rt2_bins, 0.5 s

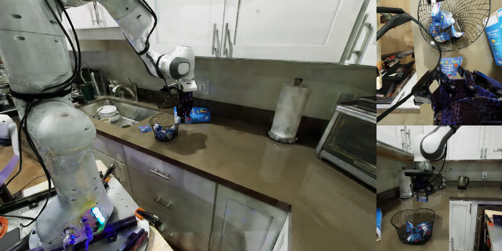R 520 81 143, 1 2 -100, 95 32 2, 54. Camera -26 -487 501, 63 63 -45, 71 -71 1

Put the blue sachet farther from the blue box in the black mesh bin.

0 122 177 131 128 128 127 215
